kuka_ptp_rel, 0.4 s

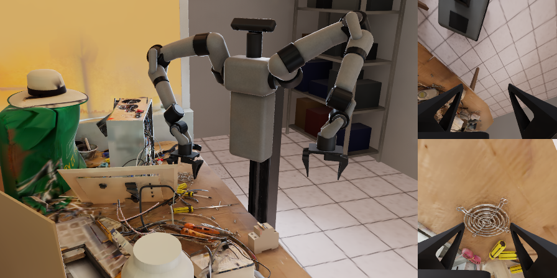R joints -56 69 -97 -125 -76 -27 -45, 257 -166 22, 5 1 -100, -19 98 0, 89. L joints -31 129 -51 -135 -55 -43 -19, 239 392 170, 0 0 -100, -37 93 0, 89. Torso joints 651. Base. Camera 1385 795 713, -75 -56 -34, -60 80 0

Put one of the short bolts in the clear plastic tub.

R: PTP_REL {A1 -3.80, A2 1.43, A3 1.09, A4 -3.87, A5 5.01, A6 -2.87, A7 -2.91}
R: GRIP(81.7)
SET_base({forward 0.0, left 0.0, turn_left -0.07})
